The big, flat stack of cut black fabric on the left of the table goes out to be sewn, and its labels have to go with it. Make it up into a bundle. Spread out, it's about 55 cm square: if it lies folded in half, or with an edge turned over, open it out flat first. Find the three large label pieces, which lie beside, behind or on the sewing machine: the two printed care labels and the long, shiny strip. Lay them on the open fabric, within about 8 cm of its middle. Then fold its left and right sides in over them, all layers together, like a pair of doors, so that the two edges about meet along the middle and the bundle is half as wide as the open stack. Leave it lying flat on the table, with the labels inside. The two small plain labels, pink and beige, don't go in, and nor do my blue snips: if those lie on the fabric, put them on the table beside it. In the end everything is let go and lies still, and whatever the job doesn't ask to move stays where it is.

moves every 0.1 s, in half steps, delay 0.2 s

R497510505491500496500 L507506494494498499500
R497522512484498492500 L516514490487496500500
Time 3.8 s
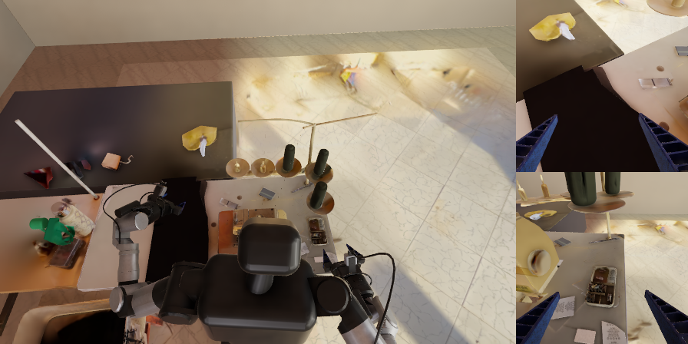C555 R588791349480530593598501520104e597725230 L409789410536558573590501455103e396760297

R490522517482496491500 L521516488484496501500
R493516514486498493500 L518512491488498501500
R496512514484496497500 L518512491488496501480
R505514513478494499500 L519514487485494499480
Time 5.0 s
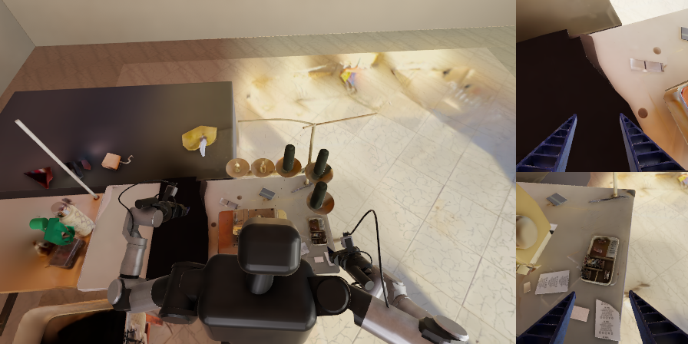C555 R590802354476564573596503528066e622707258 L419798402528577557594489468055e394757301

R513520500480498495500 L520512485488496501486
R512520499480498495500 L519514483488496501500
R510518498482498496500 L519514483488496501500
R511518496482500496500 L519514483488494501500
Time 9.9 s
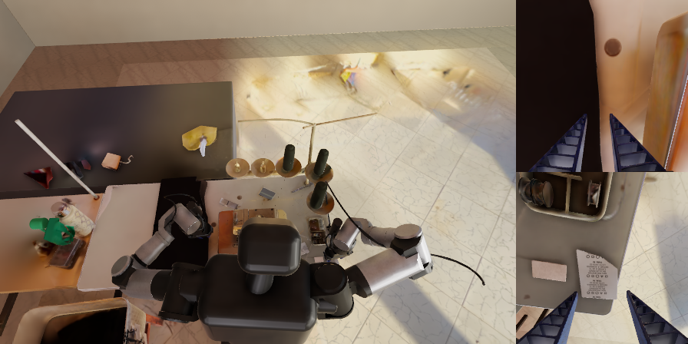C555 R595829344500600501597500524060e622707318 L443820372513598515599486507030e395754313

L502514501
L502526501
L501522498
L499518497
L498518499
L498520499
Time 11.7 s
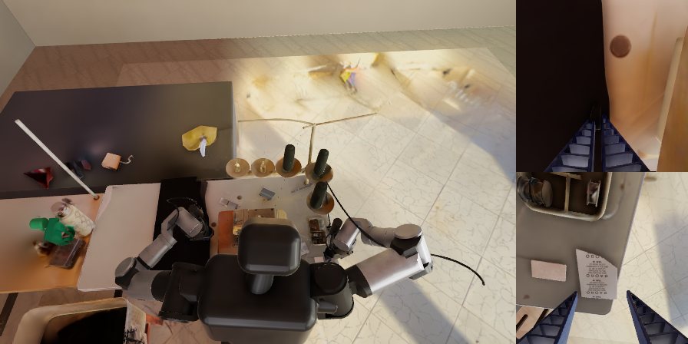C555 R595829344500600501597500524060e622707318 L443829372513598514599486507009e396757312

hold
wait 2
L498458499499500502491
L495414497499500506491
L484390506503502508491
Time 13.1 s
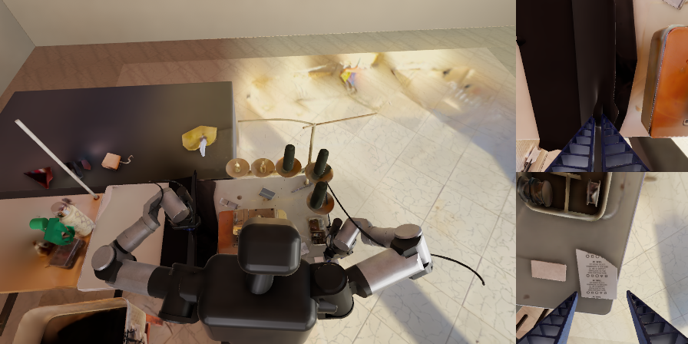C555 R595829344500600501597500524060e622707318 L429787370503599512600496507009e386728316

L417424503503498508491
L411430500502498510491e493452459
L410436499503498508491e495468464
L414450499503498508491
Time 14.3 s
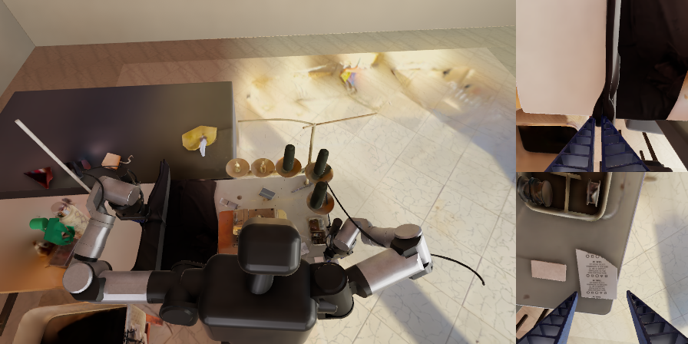C555 R595829344500600501597500524060e622707318 L384762367490599511599509507009e382710301

L428498497502500505491e500476482
L425502496501500507491
L427502496501500507491
L430506498502500505491
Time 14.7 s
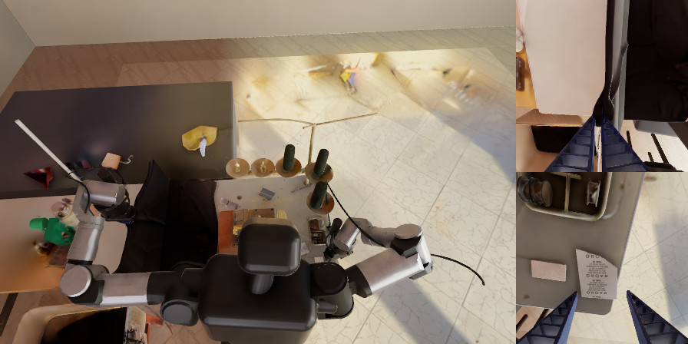C555 R595829344500600501597500524060e622707318 L369763366487599511599512505009e382709299

L429512500502500505491e502484496
L430514498501500507491e502480496
L431518496499500506491
L431524496501500507491
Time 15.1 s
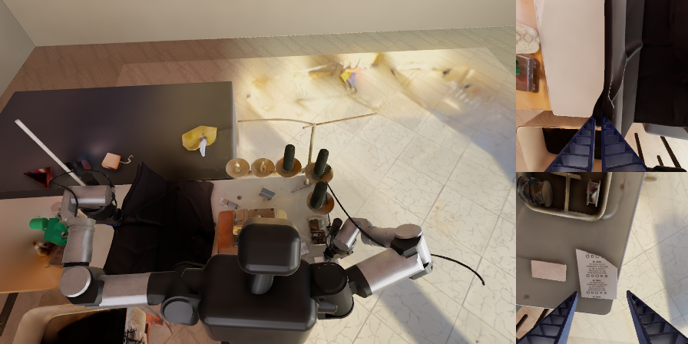C555 R595829344500600501597500524060e622707318 L356767365484598512599515505009e382708298

L434526495501500507491
L437530497499500506491
L439534498499500506491
L442534497501502507491
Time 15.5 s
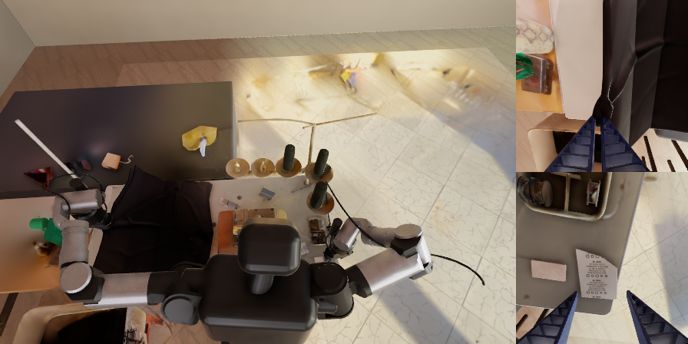C555 R595829344500600501597500524060e622707318 L343773364481597512598519504009e382707299

L446540497499502506491
L448544498499500506491
L448542498500500509491
L453546498498502508491
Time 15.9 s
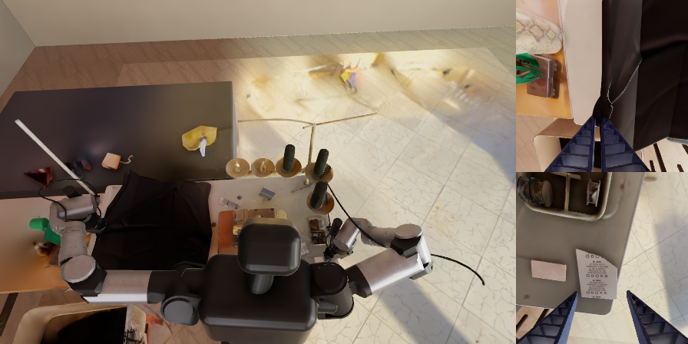C555 R595829344500600501597500524060e622707318 L332783363478597512598522503009e382708302

L456550499499502506491
L462540500
L466540502502500505491
L463538503501500507491
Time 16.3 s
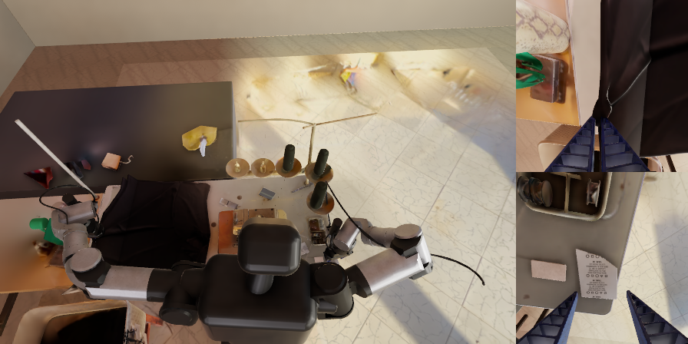C555 R595829344500600501597500524060e622707318 L324794362475596512597525502009e382712306

L477524502
L479518503
L474518503502500505491
L479516501
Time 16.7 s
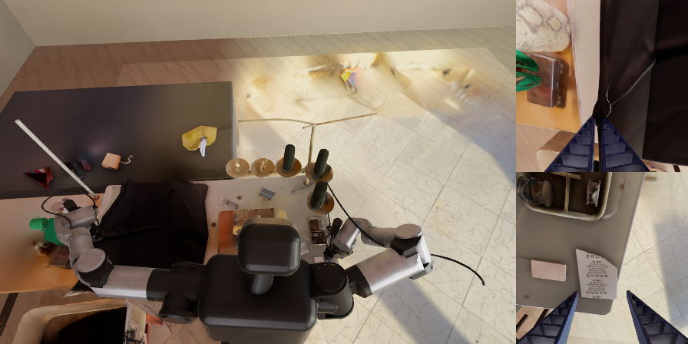C555 R595829344500600501597500524060e622707318 L319801362472595512596528501009e383720309

L486514502
L487516500
L488516501501500503491
L491514500
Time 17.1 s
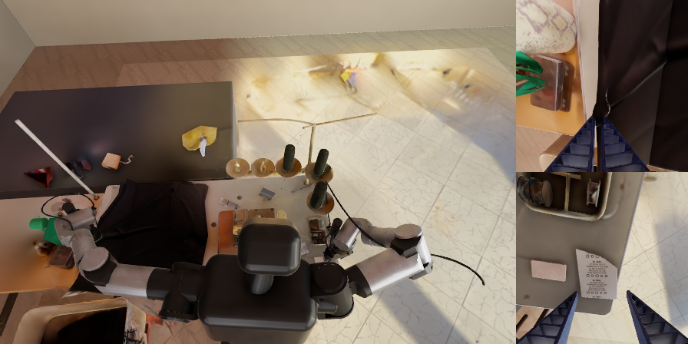C555 R595829344500600501597500524060e622707318 L316805362470595512595530502009e384724312

L493512501
L497508501
L496506500500500500519
L491504500500500500519
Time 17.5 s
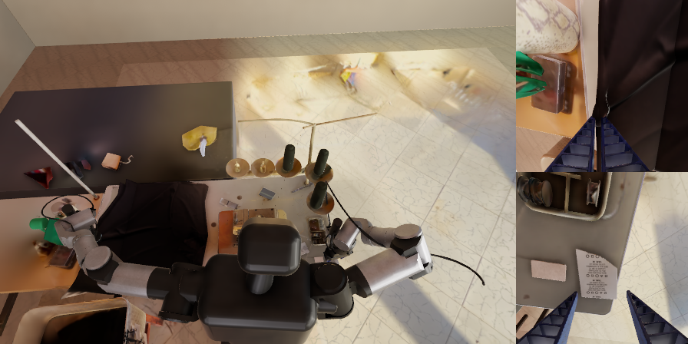C555 R595829344500600501597500524060e622707318 L314807362469594513595531502009e385727314

L491502500501500498515
L495500502
L497496501
L498496499
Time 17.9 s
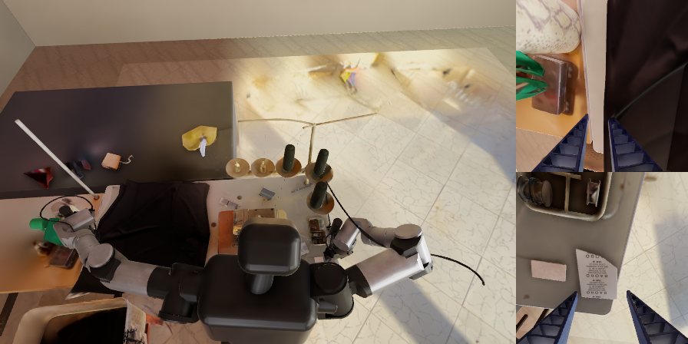C555 R595829344500600501597500524060e622707318 L312808362469594513595531502027e386728317

L498496499
L497496501
L497496501
L498496499
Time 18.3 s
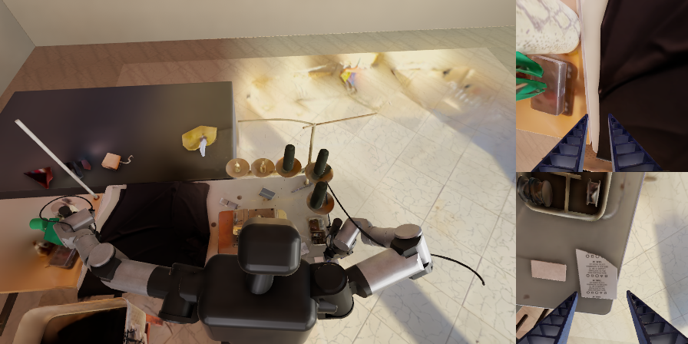C555 R595829344500600501597500524060e622707318 L312808362469594513595531502027e386728317

hold
hold
hold
hold
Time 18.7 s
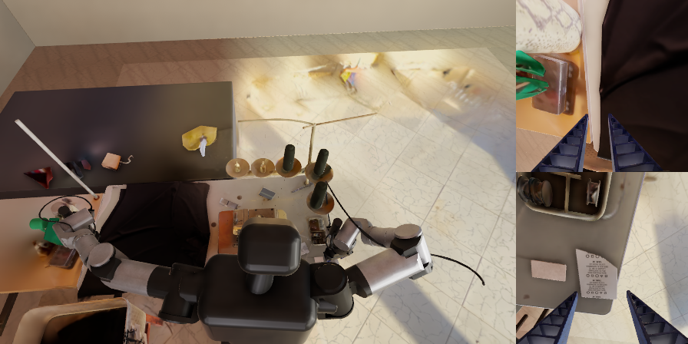C555 R595829344500600501597500524060e622707318 L312808362469594513595531501027e386728317

R500502500500500500505
R500506500500500500505
R501510498
R501510498
R501510498
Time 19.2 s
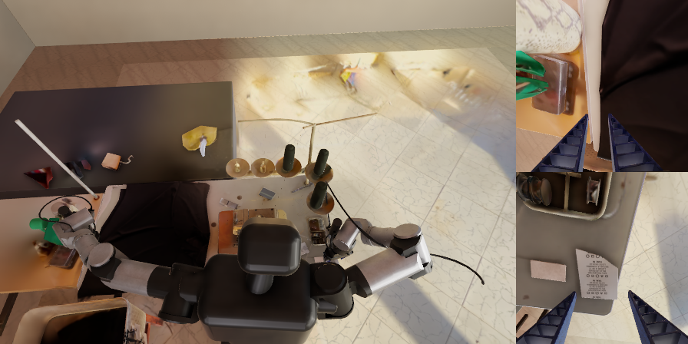C555 R595830344500600501597500524064e622707318 L312807362469594513595531501027e386728317

R500510500
R500510500
R499510502
R501508503
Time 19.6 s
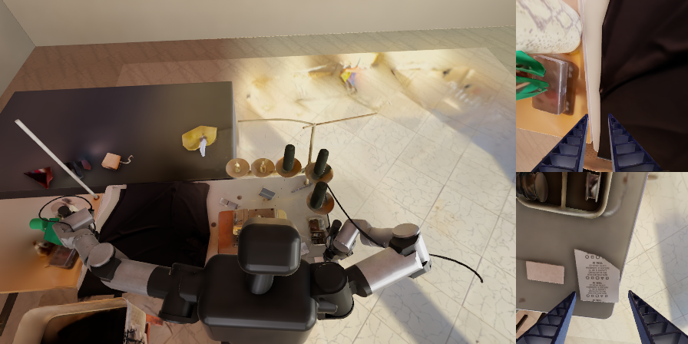C555 R595832344500600500597500524064e622708319 L312807362469594513595531502027e386728317

R501506503500500500460
R502506501500500500460
R505500503500498500460
R500500500500500500462
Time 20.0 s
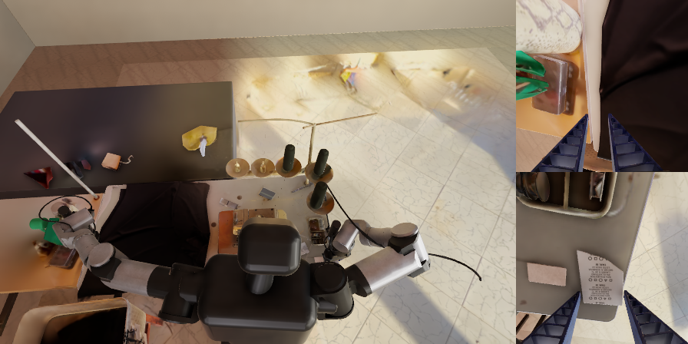C555 R595832343500600500597500523038e622709319 L312807362469594513595531502027e386728317

R500500500500500500462
R499498497500498500462
hold
hold
